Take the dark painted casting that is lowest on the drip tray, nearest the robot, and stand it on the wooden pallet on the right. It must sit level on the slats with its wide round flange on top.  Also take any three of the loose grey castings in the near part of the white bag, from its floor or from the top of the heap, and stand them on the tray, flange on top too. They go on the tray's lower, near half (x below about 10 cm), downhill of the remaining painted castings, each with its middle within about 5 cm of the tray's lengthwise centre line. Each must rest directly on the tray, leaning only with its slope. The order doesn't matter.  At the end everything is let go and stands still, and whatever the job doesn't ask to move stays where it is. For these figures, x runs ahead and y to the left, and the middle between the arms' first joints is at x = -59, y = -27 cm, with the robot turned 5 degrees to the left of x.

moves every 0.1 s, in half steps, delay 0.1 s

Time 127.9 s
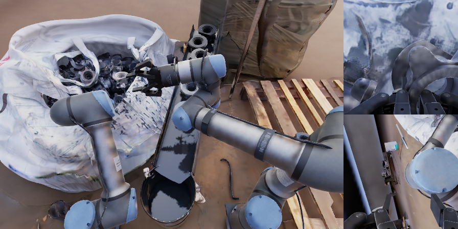C551 R460604371402521500521596482053 L408772406500600500584500554011

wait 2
L496494508499500504490
L491486518500500506490
L483472533502500512490
L500500500500500500490
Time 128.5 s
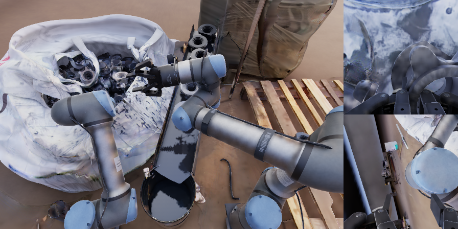C551 R460604371402521500521596482053 L407771408498600500584502554011

L500500500
L499498498
L505504488
L511518480
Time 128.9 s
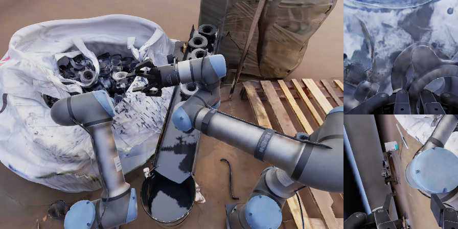C551 R460604371402521500521596482053 L407772407498600500584502554011

L508512487
L503506497
hold
L505508496
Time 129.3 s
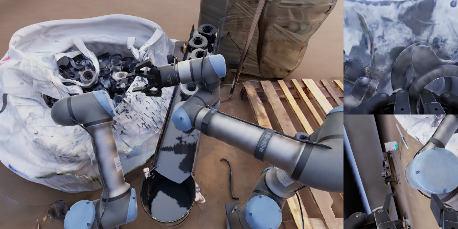C551 R460604371402521500521596482053 L408773406498600500584502554011

L510516484
L510516484
L505510490
L503506495
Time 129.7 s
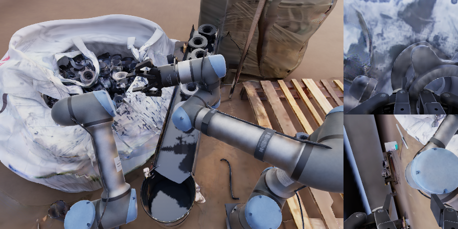C551 R460604371402521500521596482053 L408774405498600500584502554011

L503504495
L500502500
L497498505
L493494511
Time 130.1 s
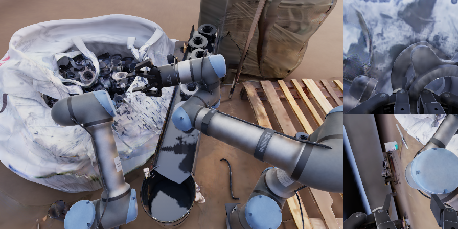C551 R460604371402521500521596482053 L408774405498600500584502554011

L490492514499500503490
L488490516
L489490518499500504490
L488488521500500506490
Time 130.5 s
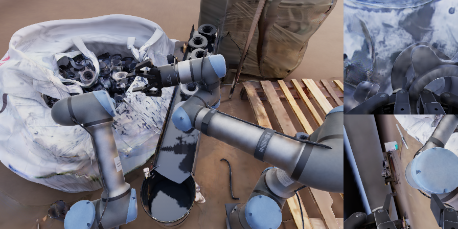C551 R460604371402521500521596482053 L406772408497600500584503554011

L483484526500500508490
L482480529500500508490
L480480531500500508490
L482480531499500509490
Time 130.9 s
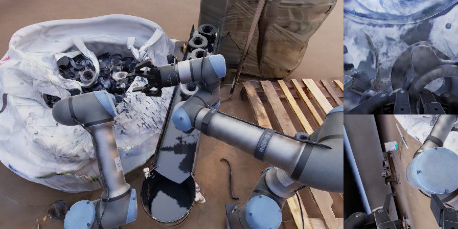C551 R460604371402521500521596482053 L403768413492600501584506554011

L481480533499500509490
L483476533499500511490
L481474533502500512490
L482468537500500515490
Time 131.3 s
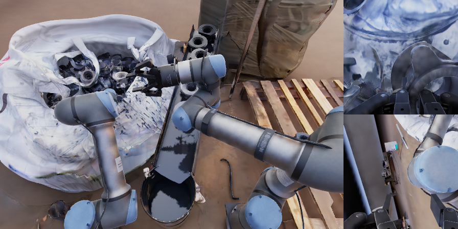C551 R460604371402521500521596482053 L399762420484599501583512554011

L481464539501500516490
L480460544502500518490
L480460542502500520490
L480460544500500521490
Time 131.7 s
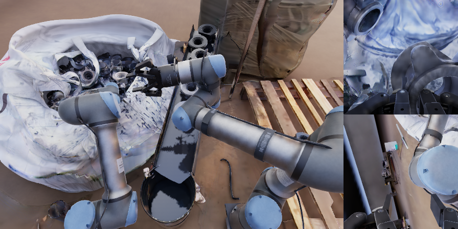C551 R460604371402521500521596482053 L396756427475597502582520554011

L482460543500500521490
L481458539500500519490
L482456535502500518490
L486448523502502506490
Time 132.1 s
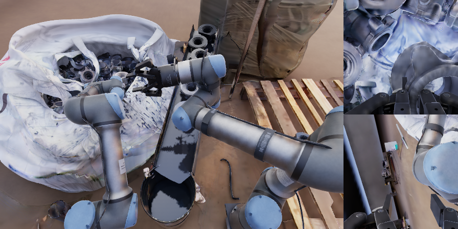C551 R460604371402521500521596482053 L392746435462593503578530554011

L492442515503502491490
L499426503503506476490
L499410503506506471490
L501402496505508469490
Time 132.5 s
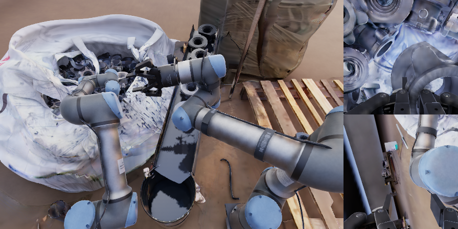C551 R460604371402521500521596482053 L392734436472596506583521552011

L500404494505506469490
L500404494505506469490
L501404496505506469490
L501404496505508469490
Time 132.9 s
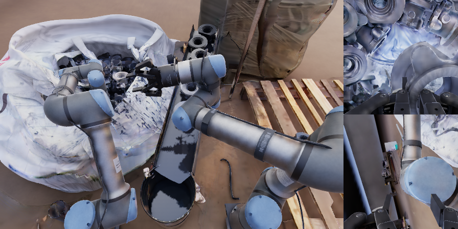C551 R460604371402521500521596482053 L392716435492599509587502549011

L501402496505508469490
L503404489506508467490
L505404484506506467490
L509414476505506469490
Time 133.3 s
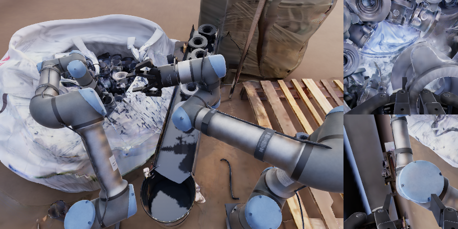C551 R460604371402521500521596482053 L392701433511599511588485545011

L509420476504506472490
L509434474505506475490
L509440474506504477490
L515434462507506475490
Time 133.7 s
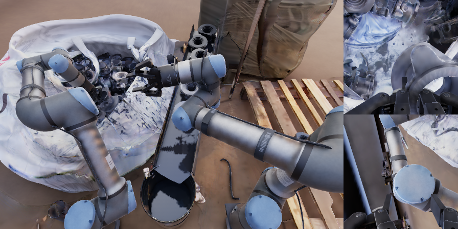C551 R460604371402521500521596482053 L393686428529595514585468541011

L520424450507506469490
L525418433508508466490
L528422428508506466490
L530426422508508466490
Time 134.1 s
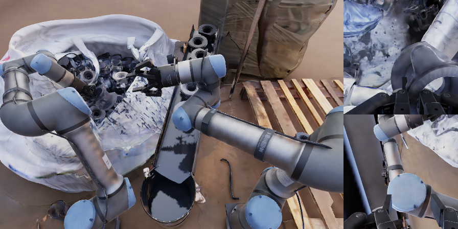C551 R460604371402521500521596482053 L397674419545588516580452536011

L530426422508508466490
L526432429507506469490
L524438436506506471490
L519454454506504477490
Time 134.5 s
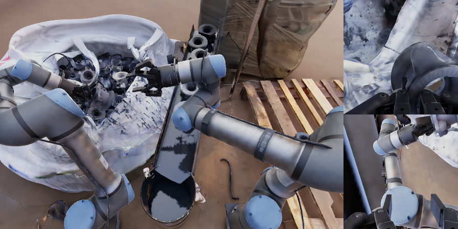C551 R460604371402521500521596482053 L402660404564575517569434530011

L515466466503504484490
L508484487502500493490
L505492494
hold
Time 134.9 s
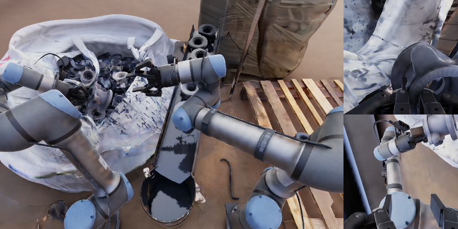C551 R460604371402521500521596482053 L403656399569570517565429527011

hold
hold
L508498498501502496490
L526492482498506488490
L553482461496514480490
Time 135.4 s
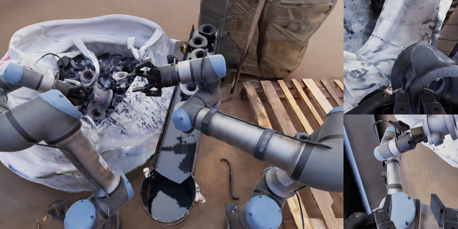C551 R460604371402521500521596482053 L405656398571569516564428526011

L578468440495520470490
L593456429496524461490
L601446420495524451490
L603436420497522444490
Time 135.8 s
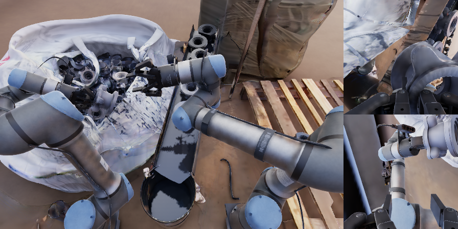C551 R460604371402521500521596482053 L420648386586551504549416521011

L600430425499518442490
L592428434500512439490
L581432443501508441490
L567440454499502444490
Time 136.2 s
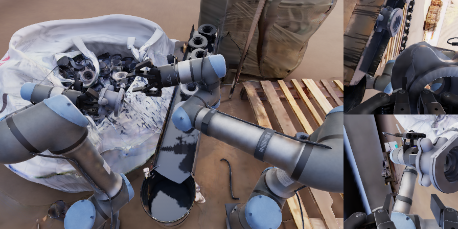C551 R460604371402521500521596482053 L436637375598520496521404518011

L554450466500498448490
L544464474498494454490
L534474481499492463490
L523484487498492473490
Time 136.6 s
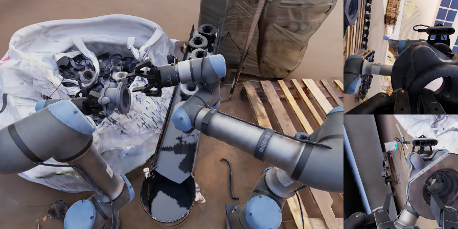C551 R460604371402521500521596482053 L446628369599489498489402518011

L512492492499496484490
L505498496500500492490
hold
hold
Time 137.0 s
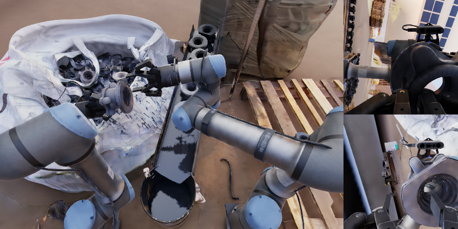C551 R460604371402521500521596482053 L448627368598479501479404518011

hold
hold
hold
hold
hold
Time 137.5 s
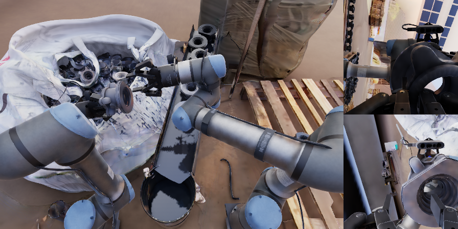C551 R460604371402521500521596482053 L448627368598479501479404518011

hold
R494502495503500501500
R489506493504502505500
R484508488506504506500
R482508489506506506500
R487504492
